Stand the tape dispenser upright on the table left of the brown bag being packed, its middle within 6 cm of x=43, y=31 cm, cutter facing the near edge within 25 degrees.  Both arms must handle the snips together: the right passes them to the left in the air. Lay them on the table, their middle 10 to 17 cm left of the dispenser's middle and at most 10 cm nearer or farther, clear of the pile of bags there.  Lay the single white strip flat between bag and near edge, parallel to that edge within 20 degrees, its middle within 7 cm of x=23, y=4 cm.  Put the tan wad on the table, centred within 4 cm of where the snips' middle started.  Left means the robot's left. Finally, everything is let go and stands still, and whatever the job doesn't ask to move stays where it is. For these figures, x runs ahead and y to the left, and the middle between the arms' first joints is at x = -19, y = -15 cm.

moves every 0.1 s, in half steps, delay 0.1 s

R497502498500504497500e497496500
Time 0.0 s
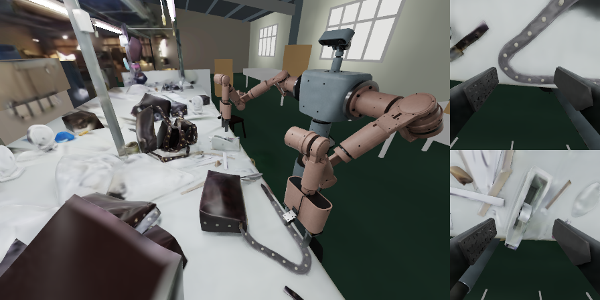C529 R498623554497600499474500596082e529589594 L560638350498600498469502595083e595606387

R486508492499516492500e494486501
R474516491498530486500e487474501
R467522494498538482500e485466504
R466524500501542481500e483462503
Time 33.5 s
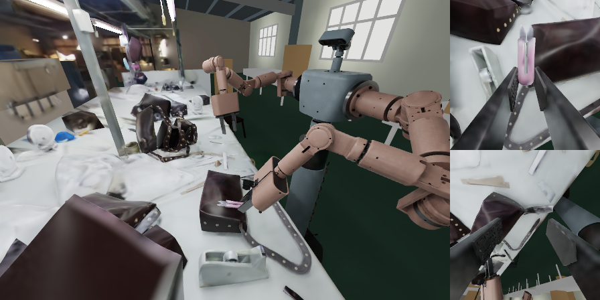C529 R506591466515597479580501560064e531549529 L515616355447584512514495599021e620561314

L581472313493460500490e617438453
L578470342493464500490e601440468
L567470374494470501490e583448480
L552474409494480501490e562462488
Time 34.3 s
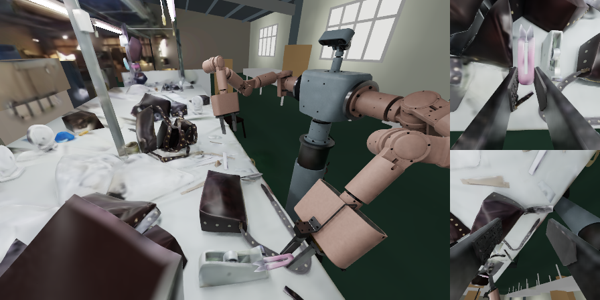C529 R506591466515597479580501560064e531549529 L537607311447584488479501598021e649545304

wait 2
L497508500e496508499
L486536500e489528502
L477576498e482554504
L477612501500502500490e484578508
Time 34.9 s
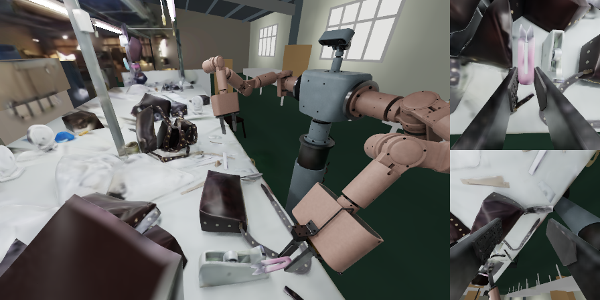C529 R506591466515597479580501560064e531549529 L535612310446583488479501598021e648549304

L485638504e494596513
L499654504e502604518
L514658508e514604522
L527646507e523592523
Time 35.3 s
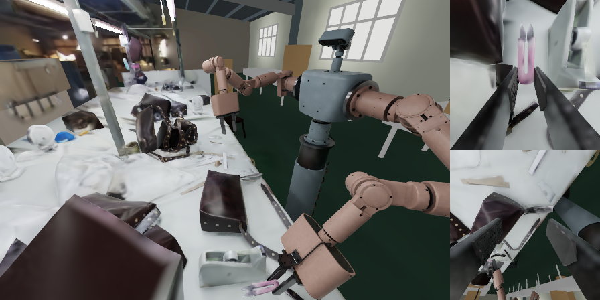C529 R506591466515597479580501560064e531549529 L532638310446583488480501598021e646566307

L533618506502498497490e524572522
L527574504e517546514
L510530503e507518507
L502508501
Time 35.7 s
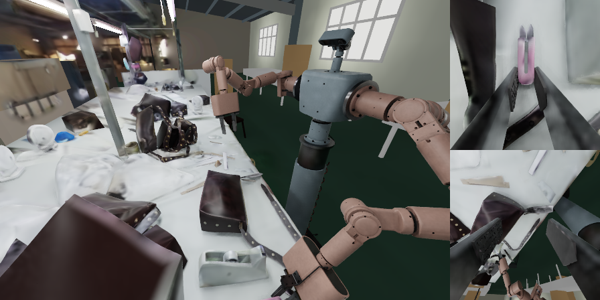C529 R506591466515597479580501560064e531549529 L537658310447584488479501598021e650579310

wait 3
L500502500
hold
L500502500
L500504500
L500504500
L500504500
hold
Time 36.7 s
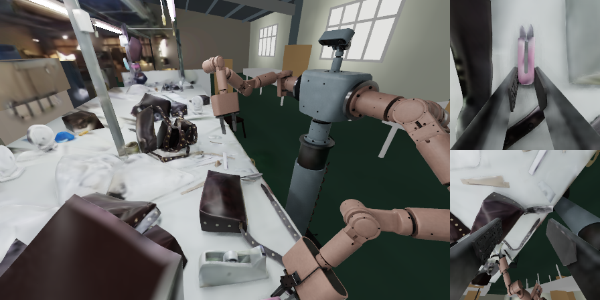C529 R506591466515597479580501560064e531549529 L537659311447584488479500598021e650580311

L500504500
L500504500
L500504500
L500504500e498490496
L502504501e498490496
